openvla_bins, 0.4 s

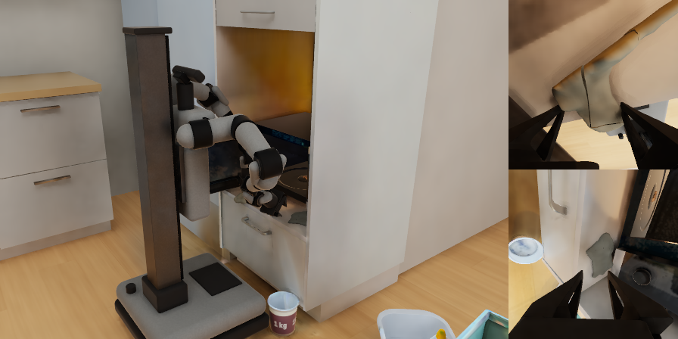R 111 162 1789, 50 44 75, 44 -87 22, 41. L -34 113 2094, -1 94 35, 31 34 -89, 89. Camera 840, 0 -94 -34

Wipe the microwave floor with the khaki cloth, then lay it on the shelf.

128 128 128 128 128 128 119 128 129 130 128 128 128 252
